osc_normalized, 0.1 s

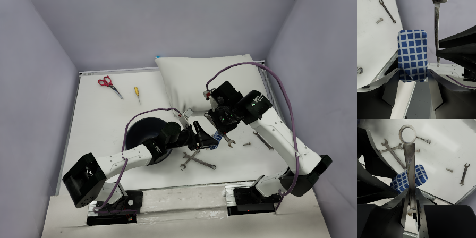R 215 -129 260, 30 19 -94, 52 -85 0, 14. L 184 -94 210, 27 -93 -23, -14 -28 95, 52. Camera -111 41 969, 47 -1 -88, -3 -100 -1

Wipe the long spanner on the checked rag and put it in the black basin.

[-0.002, 0.000, 0.002, 0.000, 0.000, 0.000, 1.00, 0.000, 0.000, 0.000, 0.000, 0.000, 0.000, 0.73]
